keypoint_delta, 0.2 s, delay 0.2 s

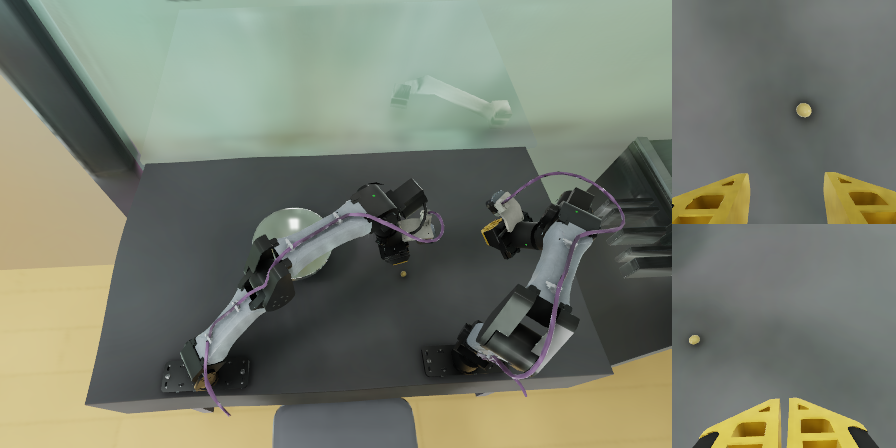R 353 792 451, -47 72 50, 73 0 69, 0. L 152 860 439, 34 94 6, 14 1 -99, 33. Camera 986, 0 86 51, 100 0 0

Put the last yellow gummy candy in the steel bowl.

R500500500500500500500500500 L541568488477506487476508496
